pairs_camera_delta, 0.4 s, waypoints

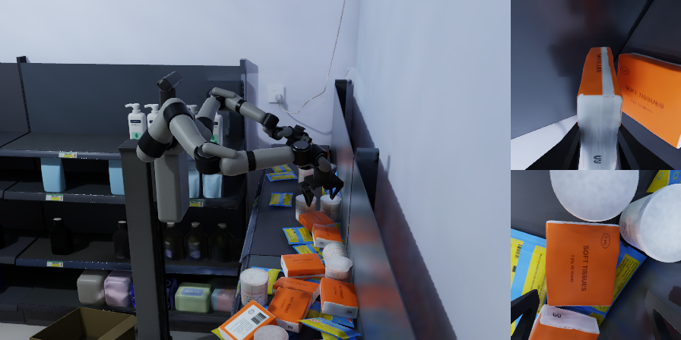R 220 101 1680, 1 83 56, 90 -25 36, 90. L 240 -118 2256, 73 38 57, -48 88 4, 28. Camera 788, 0 -94 -34

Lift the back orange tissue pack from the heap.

R: position x=-2 y=+25 z=-3 rotation rx=-3.5 ry=-1.6 rz=+2.4 grip=+1 | L: position x=+3 y=+11 z=+12 rotation rx=+1.2 ry=+0.4 rz=-1.7 grip=-28
